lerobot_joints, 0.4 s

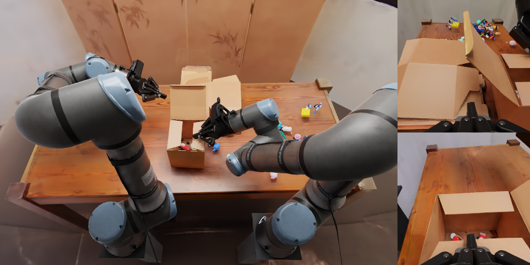R joints -52 -95 -144 9 128 -34, 338 19 159, 3 80 -61, 100 -6 -4, 1. L joints -65 -105 -105 -97 43 133, 519 159 184, -6 -84 -54, -100 5 3, 0. Camera -159 7 983, 53 0 -85, 1 -100 0
{"right_j1.pos": -52.2, "right_j2.pos": -95.2, "right_j3.pos": -144.3, "right_j4.pos": 9.4, "right_j5.pos": 128.0, "right_j6.pos": -34.2, "right_grip.pos": 1, "left_j1.pos": -64.6, "left_j2.pos": -104.7, "left_j3.pos": -105.1, "left_j4.pos": -97.0, "left_j5.pos": 42.9, "left_j6.pos": 132.9, "left_grip.pos": 0}

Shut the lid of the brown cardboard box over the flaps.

{"right_j1.pos": -52.2, "right_j2.pos": -95.2, "right_j3.pos": -144.3, "right_j4.pos": 9.4, "right_j5.pos": 128.0, "right_j6.pos": -34.2, "right_grip.pos": 0, "left_j1.pos": -68.1, "left_j2.pos": -104.6, "left_j3.pos": -105.5, "left_j4.pos": -93.5, "left_j5.pos": 40.9, "left_j6.pos": 128.8, "left_grip.pos": 0}
